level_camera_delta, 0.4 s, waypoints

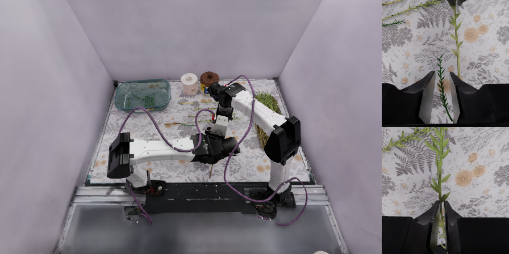R 145 714 463, 15 94 32, 95 -4 -31, 7. L 86 678 333, 20 59 79, 97 2 -25, 22. Camera 850, -2 86 52, 100 3 0

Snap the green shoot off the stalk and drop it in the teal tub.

R507481505506502501493 L498493501502498500501
